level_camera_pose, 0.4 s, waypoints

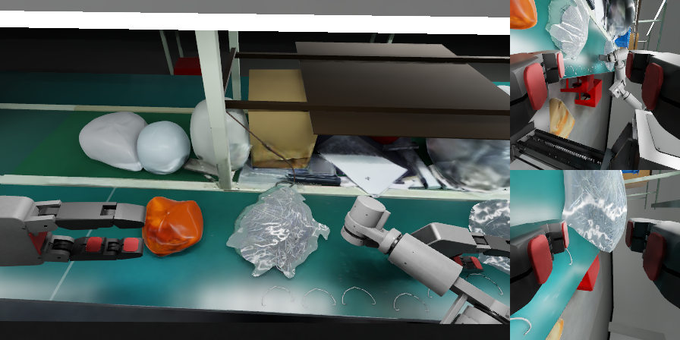R 677 671 294, 96 27 -2, 27 -96 -9, 106. L -259 483 269, 93 33 19, 33 -94 1, 106. Base. Head 0 46. Camera 741, 0 72 69, 100 0 0
R669668324596527498527404491106 L435621317593533519533406501106 B500500500 E500500

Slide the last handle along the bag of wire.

R669668321596527501527404491106
